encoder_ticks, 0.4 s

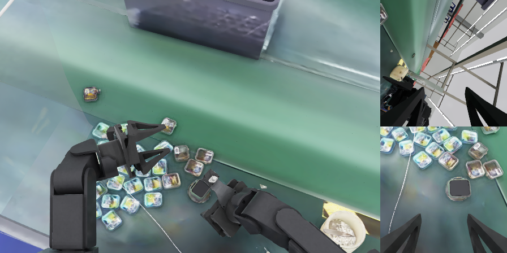R joints -58 14 87 -74 -59 12 40, 456 96 78, 15 59 -79, 96 -26 -1, 62. L joints 21 -8 22 91 101 54 -61, 511 241 189, 69 -72 -7, 43 33 84, 56. Camera 108 7 1054, 46 19 -87, 39 -92 0
1386,2206,3034,1203,1374,2181,2503,62,2285,1955,2303,3079,3197,2664,1349,56

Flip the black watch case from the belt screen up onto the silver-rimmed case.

1383,2214,3027,1196,1374,2182,2504,64,2285,1955,2303,3079,3197,2664,1349,57
